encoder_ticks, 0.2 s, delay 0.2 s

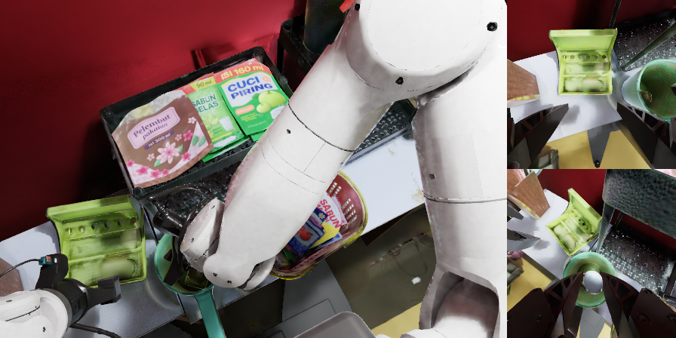R joints -151 82 137 -128 152 -8 -42, 297 45 216, 38 27 -89, 57 -82 0, 27. L joints 130 57 -86 -137 -136 -8 18, 305 236 180, 33 -9 -94, -26 -96 0, 89. Camera 102 -2 907, 36 -17 -92, -42 -91 0
329,2976,3603,589,3775,1956,1574,27,3523,2701,1065,490,506,1959,2255,89

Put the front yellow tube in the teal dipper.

255,3022,3560,665,3733,1933,1598,0,3523,2701,1065,490,506,1959,2255,90
